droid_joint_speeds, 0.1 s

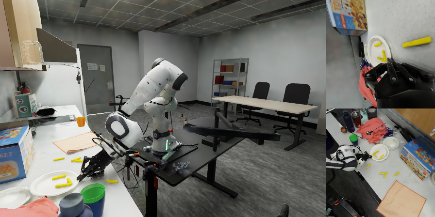R joints 74 39 -60 -124 -117 171 78, 614 117 152, 76 -30 -57, -53 20 -82, 8. Camera 811 850 612, -68 -70 -21, -71 70 0

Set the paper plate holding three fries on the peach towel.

[0.26, -0.07, -0.06, -0.20, -0.09, -0.52, 0.17, 1.00]
